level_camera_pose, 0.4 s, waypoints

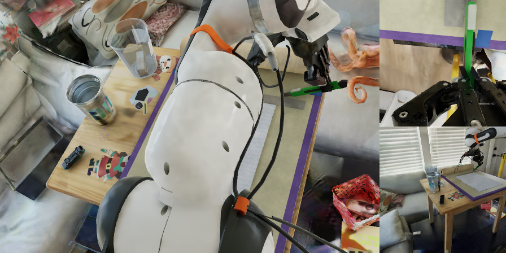R 160 656 494, 31 92 -25, 34 14 93, 7. Camera 724, -19 82 54, 97 22 0
R540664373531592475534514593007

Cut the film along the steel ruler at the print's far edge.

R542662373531592475534514593000
